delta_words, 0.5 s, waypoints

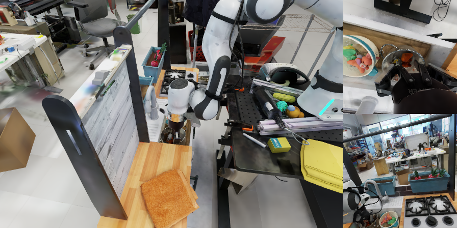R 25 770 637, -3 100 0, 10 0 -100, 48. Camera 826, 1 68 73, 100 -1 0

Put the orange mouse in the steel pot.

R left 6 up 7 away 2 tipleft 1 open 1
